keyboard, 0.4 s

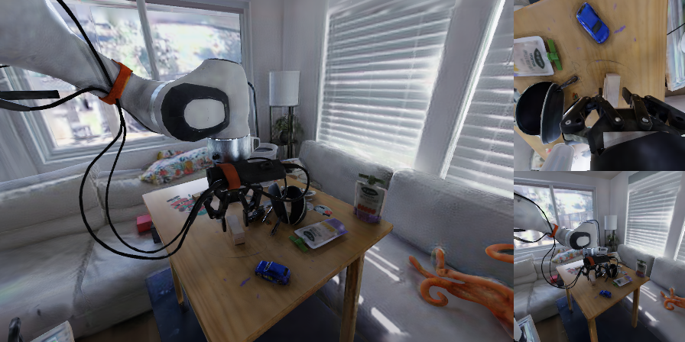R -60 312 431, 0 100 0, -94 0 -34, 50. Camera 355, -1 38 93, 100 3 0

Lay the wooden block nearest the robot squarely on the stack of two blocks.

> r5 z15
